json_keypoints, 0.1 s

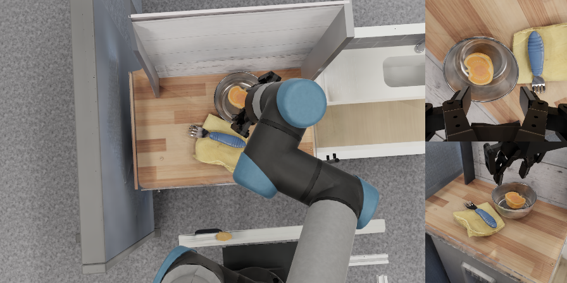R 415 -6 123, 16 24 -96, -83 56 1, 54. Camera 244 72 1216, 9 -1 -100, -7 -100 0
{"arm": {"points": [395.8, -35.0, 237.7, 445.1, -26.3, 122.6, 383.9, 14.9, 123.1]}}

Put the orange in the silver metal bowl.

{"done": true}
